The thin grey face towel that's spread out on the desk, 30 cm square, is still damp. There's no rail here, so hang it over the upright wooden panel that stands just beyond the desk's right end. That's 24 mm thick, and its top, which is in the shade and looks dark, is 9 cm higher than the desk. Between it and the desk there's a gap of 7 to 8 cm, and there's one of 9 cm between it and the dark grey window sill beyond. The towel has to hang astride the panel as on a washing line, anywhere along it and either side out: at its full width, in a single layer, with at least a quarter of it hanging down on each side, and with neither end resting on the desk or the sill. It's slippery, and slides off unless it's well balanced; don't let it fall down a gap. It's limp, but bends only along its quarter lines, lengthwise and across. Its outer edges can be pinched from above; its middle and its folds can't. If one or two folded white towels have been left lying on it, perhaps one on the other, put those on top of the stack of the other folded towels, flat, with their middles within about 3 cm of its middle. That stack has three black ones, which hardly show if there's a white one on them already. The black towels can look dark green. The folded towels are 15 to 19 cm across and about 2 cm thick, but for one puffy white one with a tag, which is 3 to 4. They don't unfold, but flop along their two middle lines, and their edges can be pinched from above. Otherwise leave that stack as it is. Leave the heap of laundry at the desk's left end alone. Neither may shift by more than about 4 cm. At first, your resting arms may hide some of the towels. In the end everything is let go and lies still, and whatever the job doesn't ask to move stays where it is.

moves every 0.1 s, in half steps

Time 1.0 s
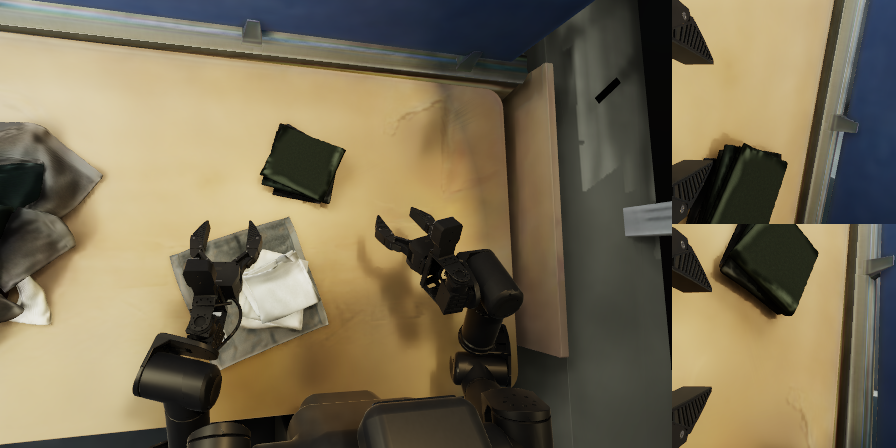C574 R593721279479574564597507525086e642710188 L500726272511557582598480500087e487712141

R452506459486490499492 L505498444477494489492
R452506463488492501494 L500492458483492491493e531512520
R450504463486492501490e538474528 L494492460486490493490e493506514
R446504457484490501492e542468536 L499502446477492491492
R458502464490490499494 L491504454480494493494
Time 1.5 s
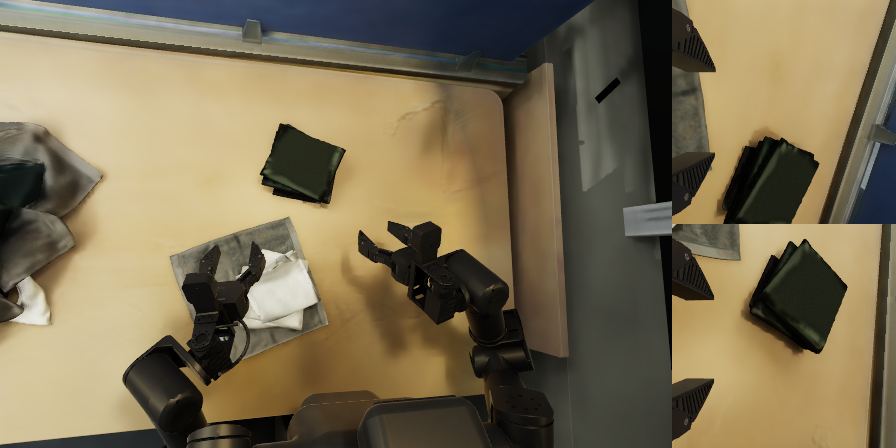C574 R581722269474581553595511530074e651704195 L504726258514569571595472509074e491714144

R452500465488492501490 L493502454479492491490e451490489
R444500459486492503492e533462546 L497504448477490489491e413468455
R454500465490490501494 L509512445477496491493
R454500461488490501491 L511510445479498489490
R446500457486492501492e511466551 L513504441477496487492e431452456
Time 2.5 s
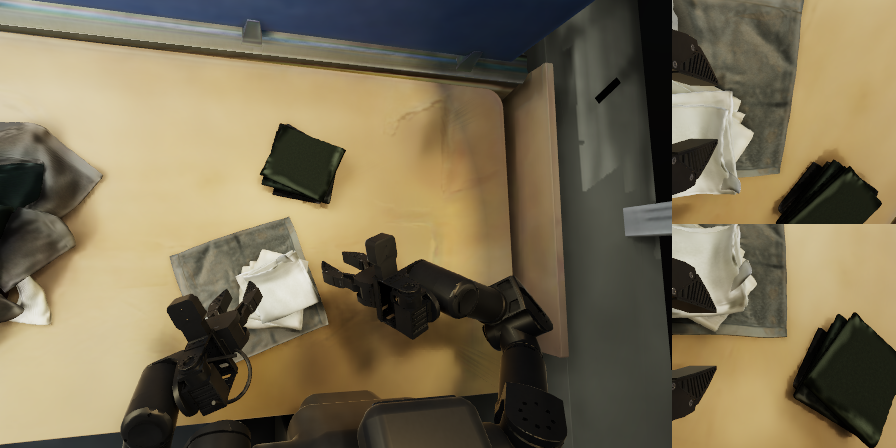C574 R557722250466589530590521538051e653693214 L506726234522587545587462531051e466698131

R479500485494496500492 L507502474492500496492
R477500483494498502492e501478526 L501502474490496497492
R475500481494496502494e502474530 L503500476490498497494e475470485
R485500487 L501500480492498496500e469466488
R487500491496496500500 L501500484494498496500
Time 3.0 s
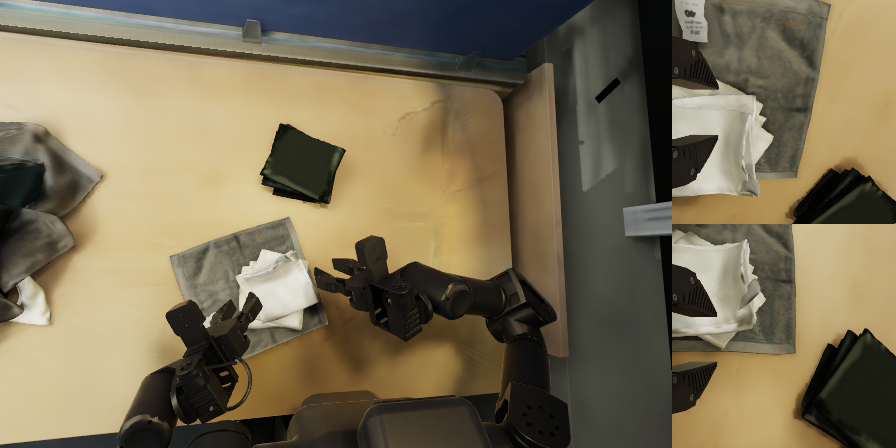C574 R553722246464590525589524540044e652689219 L507727228525589538585461536044e460691127

R485500489e501476524 L501500486
R486500493496498500500e506468528 L501500488496500498500
R492500492 L501500486494500498500e476474495
R490500493498498500500 L499500488494498498500e472470496
R492500494e505474520 L501500490
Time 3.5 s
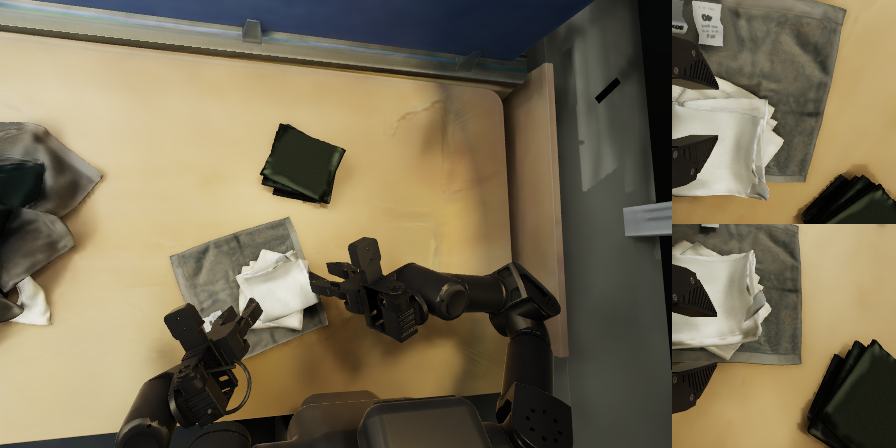C574 R549723244463591521588526540044e652686222 L508727225526590535584461538044e457687126

R496500498e507474518 L502500496
R504500504
hold
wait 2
R490526497502500494500 L512526499498500504500
R482548493503498490500 L524548499496498508500
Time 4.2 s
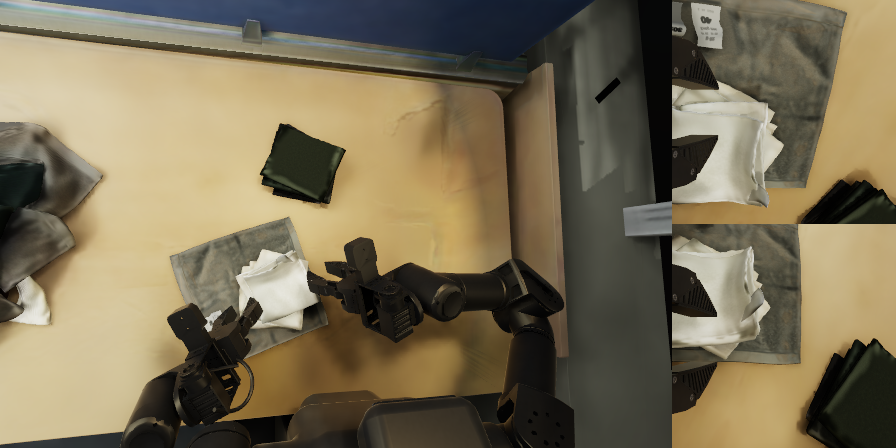C574 R548725244466591523588523541044e651684225 L508730225522591535585464539044e457687126

R477550489502498492500 L532546494494500504500
R484542493502500494500e485494517 L530538494496500502500e501512512
R488536495e491484521 L518534497498500504500e495506510
R492528498502498494500 L520530493
R496524498 L514524495496500502500
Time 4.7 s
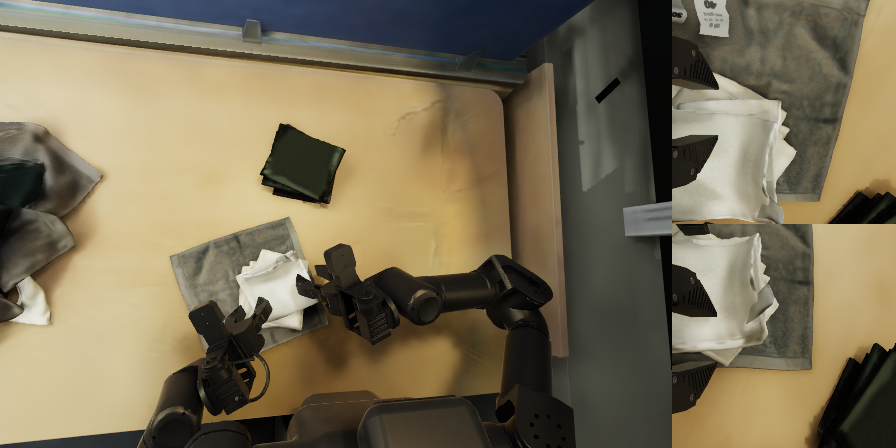C574 R545735243470592524589518542044e647684227 L513739224519593533586469540044e459690127

R494516498 L510518497
R496516498e499486512 L508514502
R496516498e499482516 L504516502e488496507
R500516504 L504516502e486494505
R500516502 L502518498
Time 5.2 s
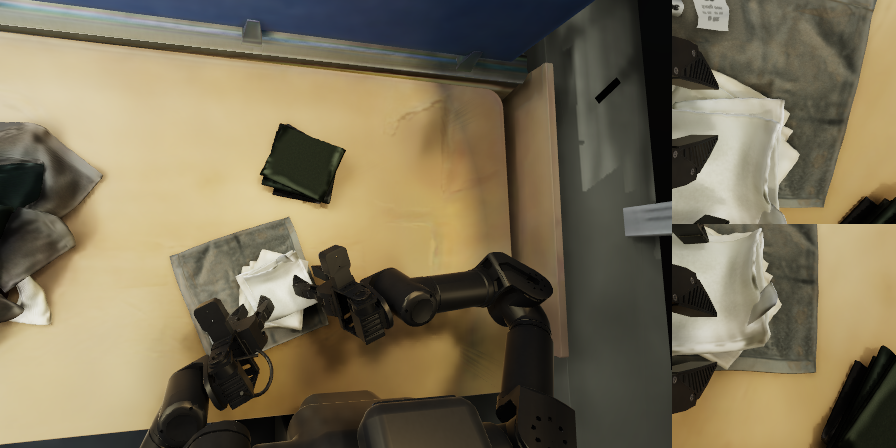C574 R544738242470592524589518542044e647683229 L514742225518593532586469541044e459691129

R498516500 L504516498
R498510498502500498460e498492508 L502510498498500500460
R498504500502500500460e498490508 L502504498498500500460
R500500502502500500466 L498502498500500500465
R502502504500502500480 L500504496500502500478
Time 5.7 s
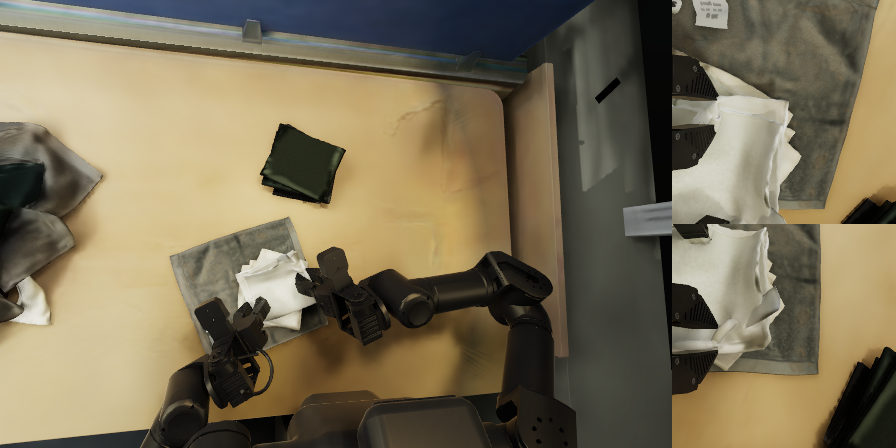C574 R544740242470592524589518542021e646682230 L515743225518593533586469541022e459692129

R502500504500502500480 L500504496498502500479
R502500504500500500480 L500504496498502500479
R502500504 L500504496
L500504496
L500502496
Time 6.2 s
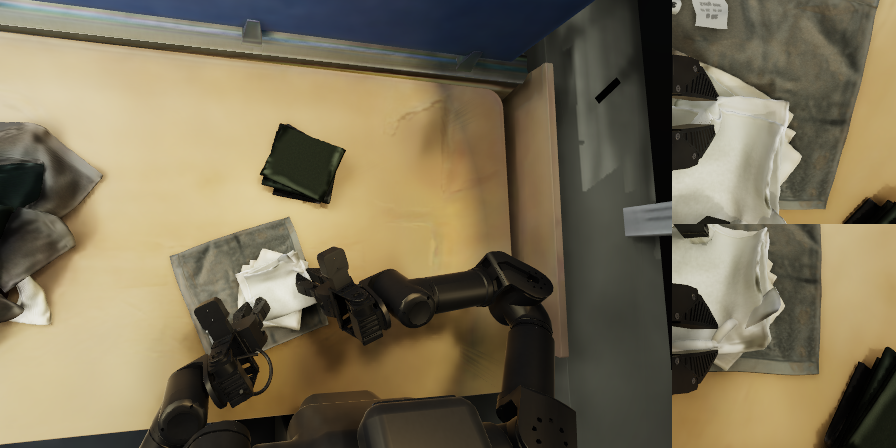C574 R544740242470592524589518543021e647682230 L514744225519593532586469540022e459691129

hold
hold
hold
hold
hold
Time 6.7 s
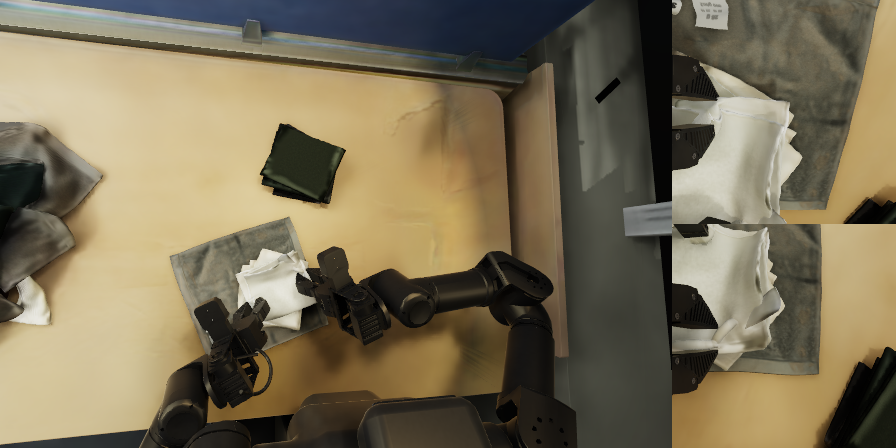C574 R544740242470592524589518543021e647682230 L514744225519593532586469540022e459691129

hold
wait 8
R500500502500502500524 L500502500500500500522
R500500502500502500524 L500502500500500500522
R500500500500500500521 L500502500500500500519
R497500490498498500509 L500498504500498500509
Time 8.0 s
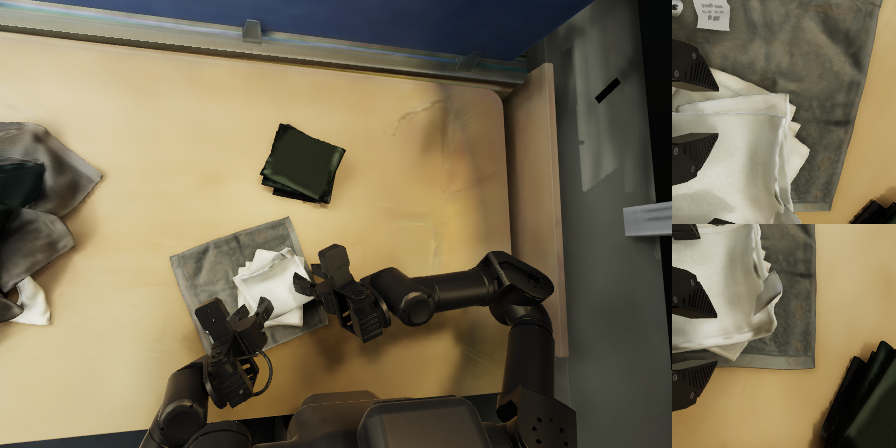C574 R544740243471592525589517541042e647682230 L515744224519593531586469540041e459691128

R497500490 L500496504
R496500492 L500496504
R498500494 L500498504
R498502494 L500498504
R500496496 L500492502
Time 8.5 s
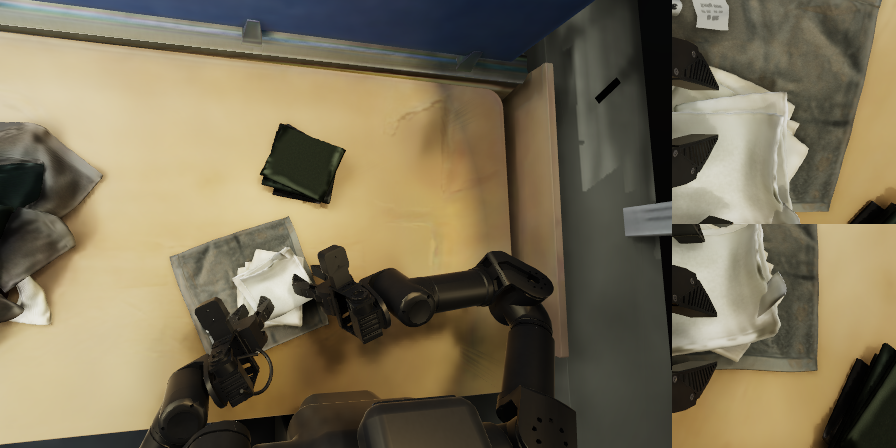C574 R544740242471593524589518542043e647682230 L515744224519593531586469540043e459692129

R500488498 L500486500
R498490500502500500460 L500488502502500500460
R498494504502500500460e498490508 L498494502502500502460
R498498502500500500466e498490508 L498498500500500500465
R498498502500498500486 L502498500500500500484
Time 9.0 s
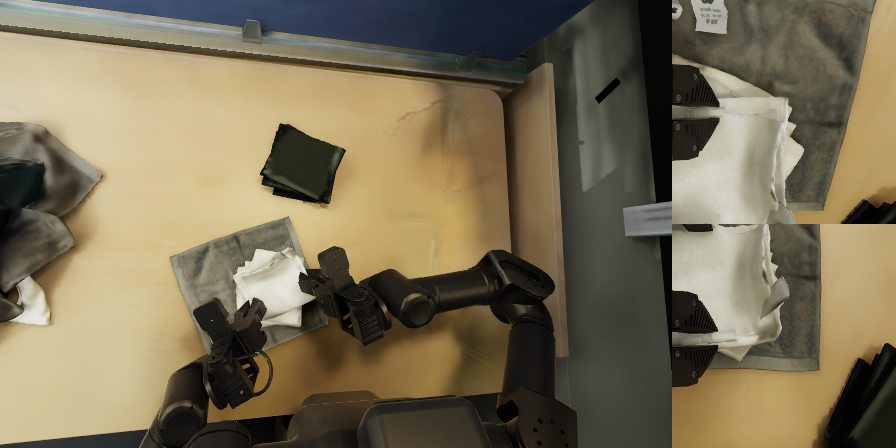C574 R545739242472593524589517542011e646680231 L514742225517593532586470541010e459691129

R496496504500500502490 L506500498500502498491
R496496504500500502490 L508500496500502498491
R496496504500500502490 L508500496500502498491
R496498502 L506500496
R496498502 L506498496
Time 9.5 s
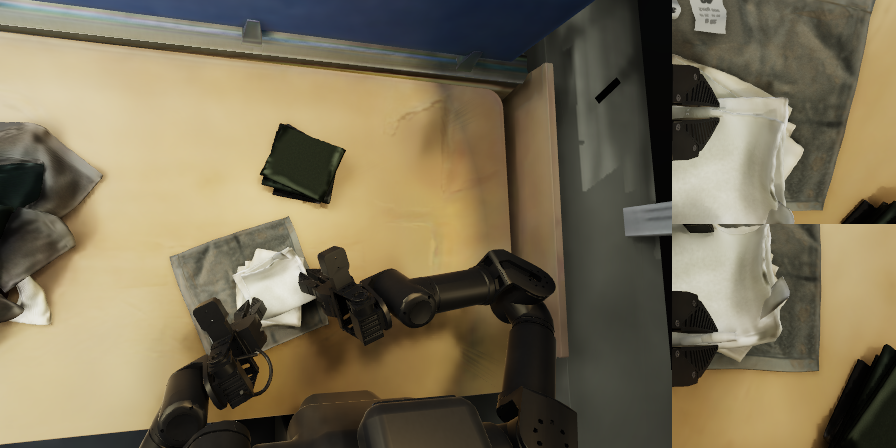C574 R544739242471593524589517542011e646680231 L513743225517593532586470541010e459691129

R496498504 L506498496
R496498504 L508498496
R496498504 L508500496
R496496502 L506500496
R496496502 L508500496
R496498504 L508500496
R496498504 L508500496
R496496502 L508500496
R496496502 L506500498
R496498504 L506500498
R496498504 L506500496
R492480498 L510482499500502496491
R488464495498500506490 L514466503500502494491
R482450499498500508490 L513454511504502494491
R484450503500500508490 L513452513504500494491
R493448510500500506490e505458524 L507452516504500496491e466498534
